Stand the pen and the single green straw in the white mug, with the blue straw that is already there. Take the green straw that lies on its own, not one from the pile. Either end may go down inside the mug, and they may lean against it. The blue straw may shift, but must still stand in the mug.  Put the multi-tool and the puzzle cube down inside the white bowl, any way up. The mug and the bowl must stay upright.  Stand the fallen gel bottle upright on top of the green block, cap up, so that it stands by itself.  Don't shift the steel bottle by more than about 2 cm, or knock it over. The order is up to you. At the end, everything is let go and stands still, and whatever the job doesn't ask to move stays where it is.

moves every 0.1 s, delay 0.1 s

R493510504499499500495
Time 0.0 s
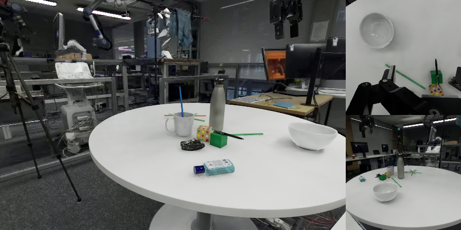C515 R587483397519598498419514443088e647410303

R486521507498498500495
R478532511497497501488
R471539514496497501492
R469541514496497501494
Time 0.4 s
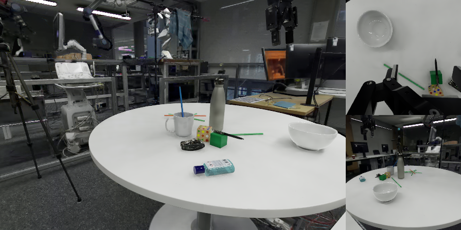C515 R584489399519598497420514442077e645410306

R467540514496496501494
R466539515496496502493
R466537515496496502495
R465536516495497502494
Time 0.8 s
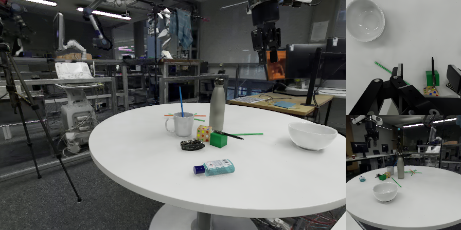C515 R577502403519598494422512439067e638409316

R465535517495497502494
R464535517495496502500
R464536518495496502500
R464537518495496502500
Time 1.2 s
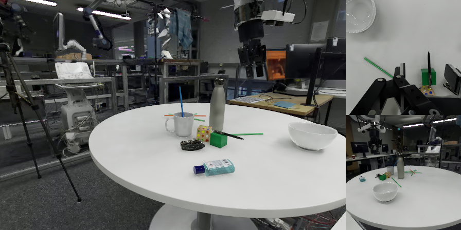C515 R569513407519598491423509437061e631410326

R464537518495496502500
R463537518495496502500
R463537518495496502500
R463537518495496502500
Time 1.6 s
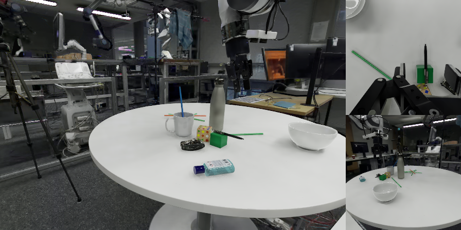C515 R561525411519597487425506434061e624414336

R464538517496496502500
R465539517496496502500
R466539517496497502500
R470542515496497501500
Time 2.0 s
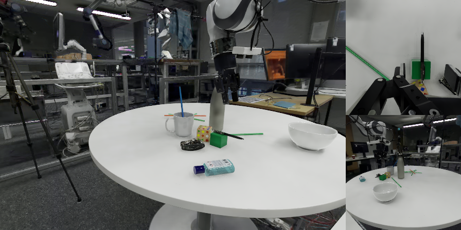C515 R554536415519597484427503431061e616420346

R474544514497497501500
R478541511498498501500
R484539509
R488534508
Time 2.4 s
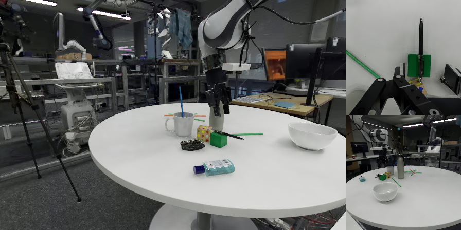C515 R548549418519596481428501430061e610426355

R491528507
R493523506
R494514506
R495511506
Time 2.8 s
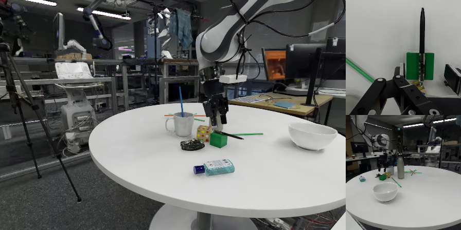C515 R547559418519596480428500431061e607431359

R495509506
R496509506
R496510505
R497510505
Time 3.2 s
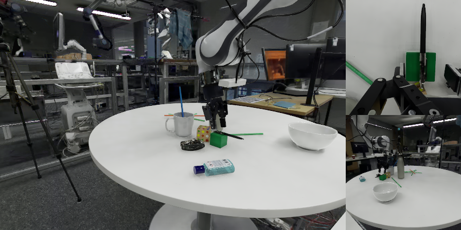C515 R546562418519596480428499431061e606432360

R497511505
R497510506
R497507506
R497504506
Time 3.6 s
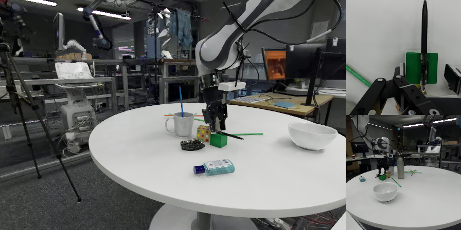C515 R546565418518596480428499430061e605433361

R497501506
R497500506
R498500505
R499500503
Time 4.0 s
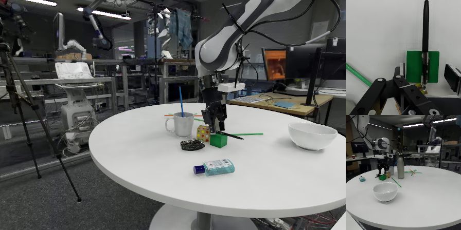C515 R546565419519596481429500430061e605434361

hold
hold
hold
hold
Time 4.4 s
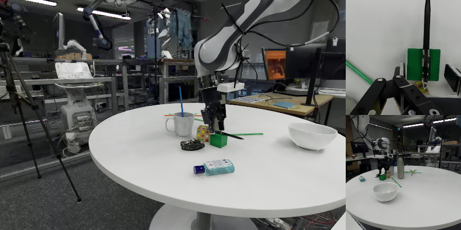C515 R545565419519597482429501430061e604434361

hold
R500500500499500500460
R500500500499500500460
R500500500499500500460
R500500499499499500460
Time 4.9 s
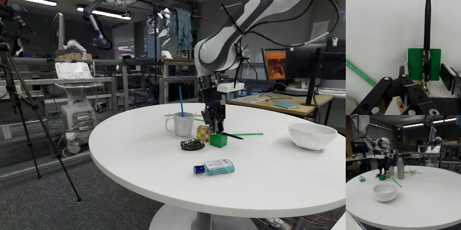C515 R545565420519597482429501430049e604434361

R500500499499499500460
R500500499499499500460
hold
hold
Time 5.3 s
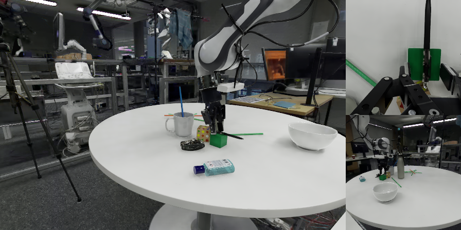C515 R545565420519597482429501429048e604434361

hold
hold
R500486499502502502490
R500473499504505504490
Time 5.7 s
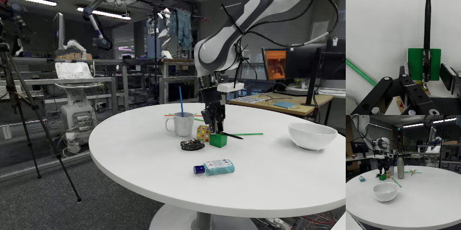C515 R545565420519597482430500429048e604434361

R497455502508509508490
R495439503512513512490
R495436504516516514490
R496439504518518515460
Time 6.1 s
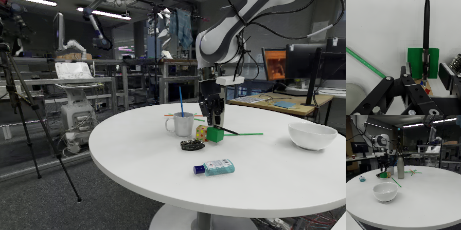C515 R542556423512599488426501433041e607430358

R495450504518518514464
R494460505518518514474
R500500500500500500481
R500500500500500500492
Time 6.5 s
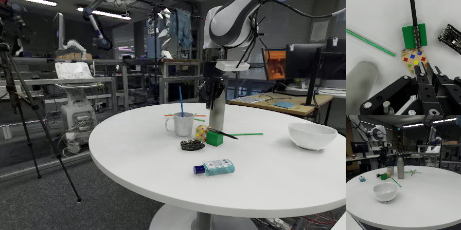C515 R538542427499600503417500444004e613422350

R500504501
R498500503
R499497502
R500497501
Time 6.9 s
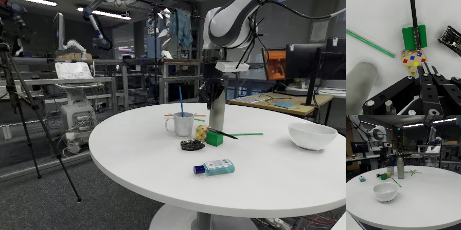C515 R538543427500600501418501443000e613423350

R500497501
hold
R500498499
R500499498
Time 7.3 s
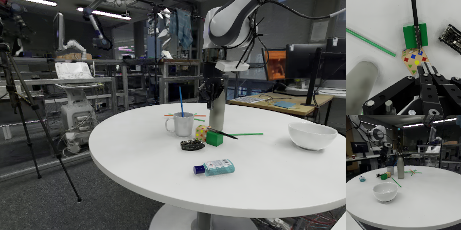C515 R538543428500600502418501443000e613423350

R500499498
R500499498
R501499498
R501499498
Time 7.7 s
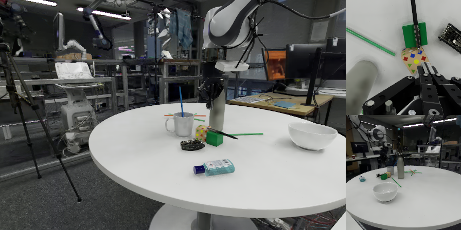C515 R537543428499600502417501444000e612422350

R502499498
R502500498
R502500498
hold
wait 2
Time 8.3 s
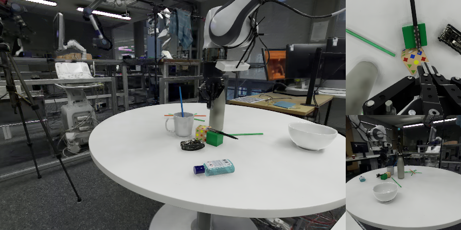C515 R538543427499600502417501444000e613422350

hold
hold
hold
R504501496497497498527
R508501491493495495527
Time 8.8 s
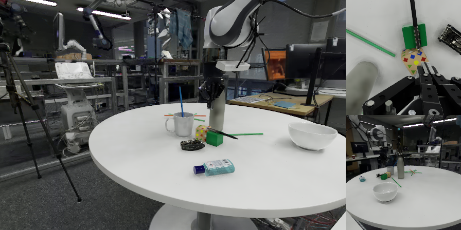C515 R538542427499600502417501444002e613422349

R511501488488491491529
R511500487484488488519
R507512492483486487509
R502527496483486487500
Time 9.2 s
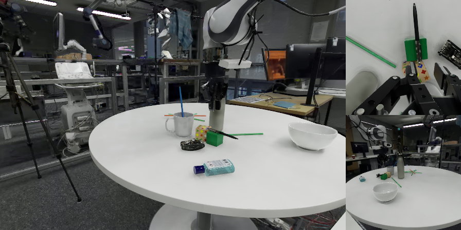C515 R542542423507600493421502439032e612423350

R498541501487489491500
R496546504491492493500
R496542506494495495500
R496533507496496496500
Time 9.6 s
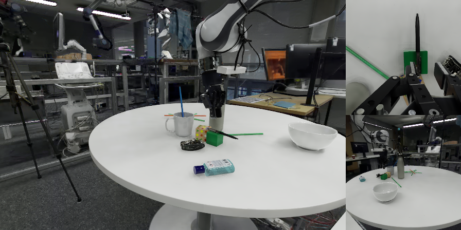C515 R543552420515597483426500433032e608428356

R496520508498496498500
R496515509499496498500
R496513509500496499500
R496514509500497499500
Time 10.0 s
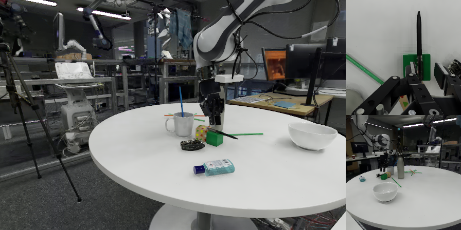C515 R543558420517597481427500432032e605432359

R496516508500497499500
R496517508500497499500
R496517509500497499500
R496517509500497499500
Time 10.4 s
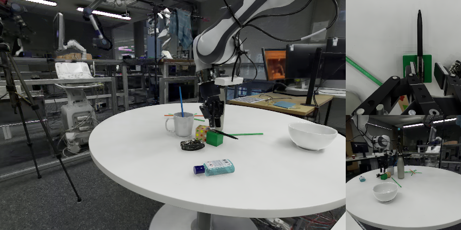C515 R543560420517596480427499432032e605433360

R496514509501497499500
R496511509501497499500
R496508509501497499500
R496506509
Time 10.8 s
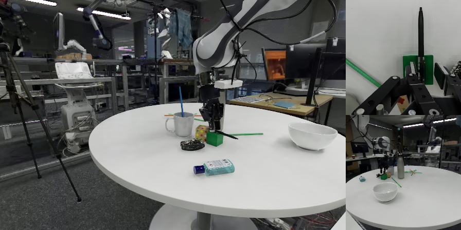C515 R543563420518596480427499432032e604434361

R497506509
R497506509
R497506507
R497505505
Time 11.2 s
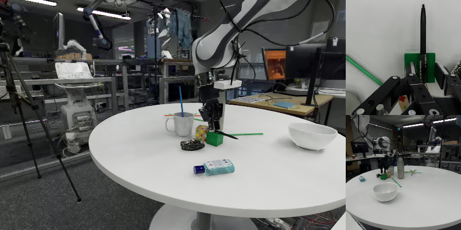C515 R543563421518597482428501431032e603435361

R498503502
hold
hold
R502499498
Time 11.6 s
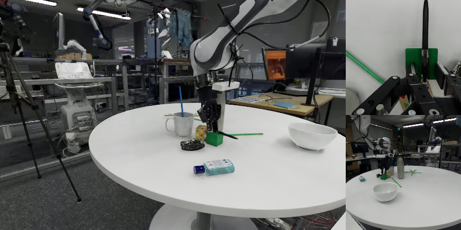C515 R542564423519597482429501430032e603436363

R503499498
R503499498
R503499498
R503499498
R503499498
R502499499
hold
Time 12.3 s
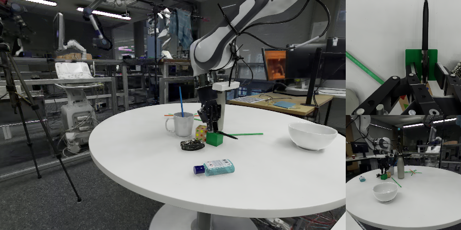C515 R542564422519596482429501430032e603436363

hold
hold
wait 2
R500499499500500501468
R500499500500500501468
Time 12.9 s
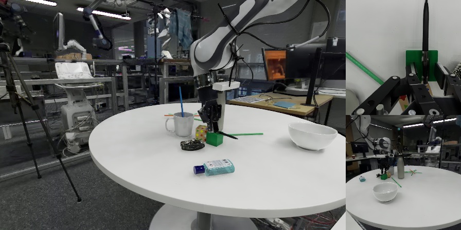C515 R542564422519596481429501430031e603436363

R500499500500500501471
R501500500500500500481
R501500500500500500489
R500500499500500500489
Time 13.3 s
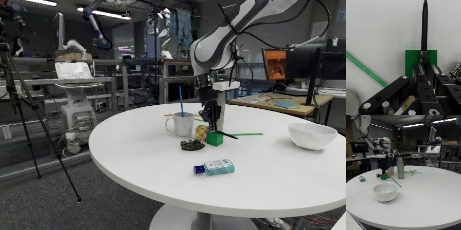C515 R542564422519596481429500430011e603436362

R500500499500500500489
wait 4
R500486499502502503490
R500472500505505505490
R497454503509509509490
R494440505513513512490
R492439507516516514490
R491444508518517515490
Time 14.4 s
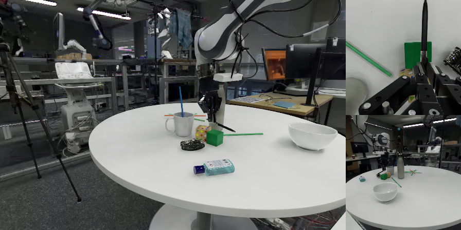C515 R540553425511599488424500434011e607430358

R489455509519517514490
R488464511519518514490
R485472513520518512490
R484475516520517511490
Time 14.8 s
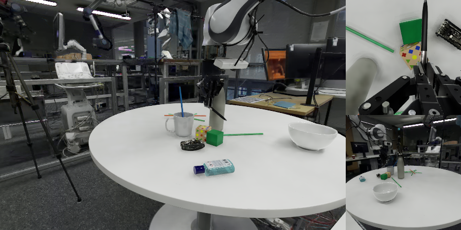C515 R535539429496600506415500447011e613422349

R481478517521517510490
R479478518521516510490
R479479519522516510490
R478480520521516510490
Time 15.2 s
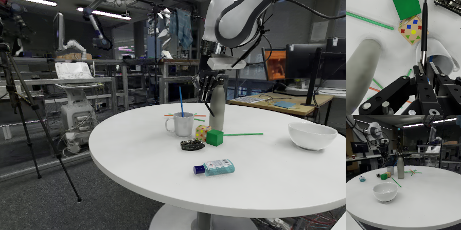C515 R530533435490596528408502461011e614420345

R477481520521516510490
R475481520521516509490
R473484522522516508490
R469485524522516507490
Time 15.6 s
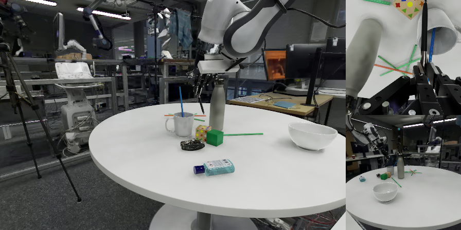C515 R526528441490586550403502477011e611420342

R465488527523515507490
R466491529522515505490
R472495524517511503490
R474496523515510502490
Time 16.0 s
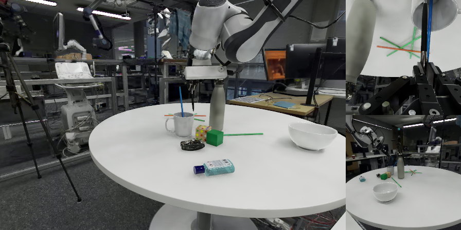C515 R520524446494574567400501491011e605422341

R476497522514509501490
R478496521513508501490
R479497518512507501490
R482497514510505501490
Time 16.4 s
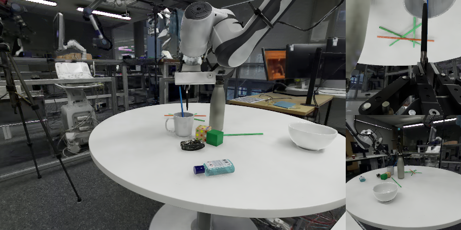C515 R515524451500566575400500500011e598426341

R483498513509504500490
R484498512509504500490
R484498512509504500490
R483498511510504500490
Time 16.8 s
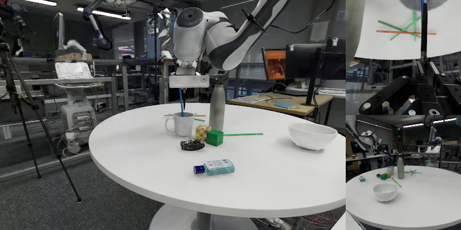C515 R513524453503561579400500504011e594429341

R485498509508503500490
R487498507506502500490
R489498505505501500490
R491497504504501500490
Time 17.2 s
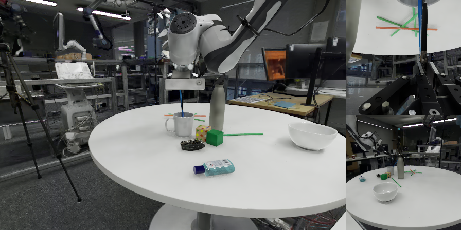C515 R511524455506558581400500507011e591432341

R492497503504501500490
R492497503503500500490
R492499502
R495500502
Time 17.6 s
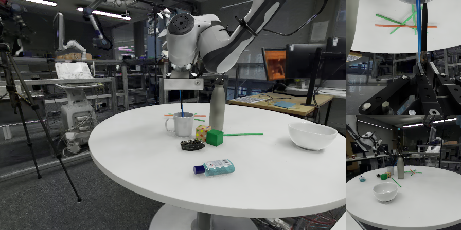C515 R510523456506556582400500507011e590432341

R497500501
R500500501
hold
hold
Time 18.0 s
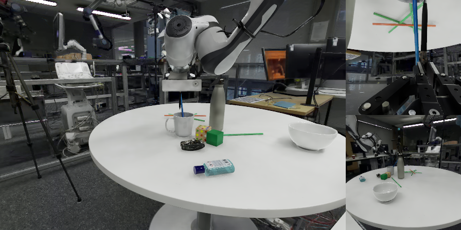C515 R509523456506555583400500507011e589434341

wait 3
R500512496
R500523494
R500536491
R500545489
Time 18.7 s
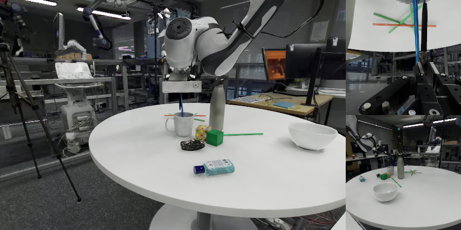C515 R509525456506555584400500507011e588434341

R500537490
R499534491
R498528492
R498526493
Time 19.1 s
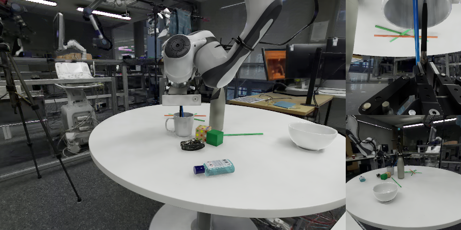C515 R510536454508554584400501508011e584438341

R498523494
R498521494
R497519495
R497517495
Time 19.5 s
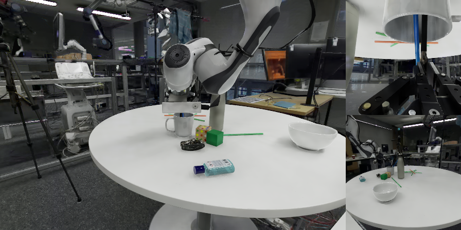C515 R510542452508554584400501509011e582440341

R497515496
R496515496
R496515496
R496514496
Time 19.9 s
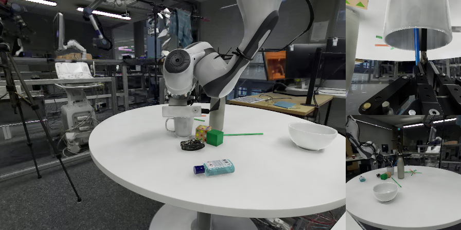C515 R510545452508554584400501509011e581442341

R496511497
R496508498
R496506498
R495505499
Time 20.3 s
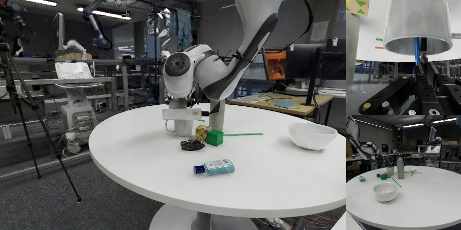C515 R510547451508554584400501508011e581443341

R497504499
R499503501
R500502501
hold
